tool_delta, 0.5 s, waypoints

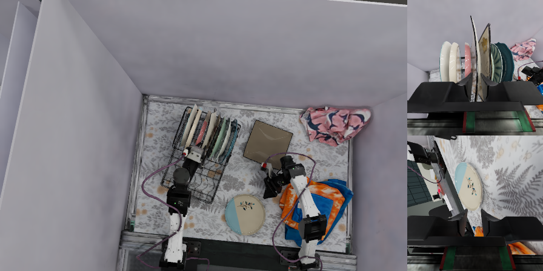R 306 1454 -80, -71 61 -35, 42 76 49, 33. L -10 1141 128, 42 23 88, 91 -9 -41, 21. Camera 1533, 0 99 15, 100 0 0

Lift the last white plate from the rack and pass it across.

R500500500500500500499 L498504502499500500479
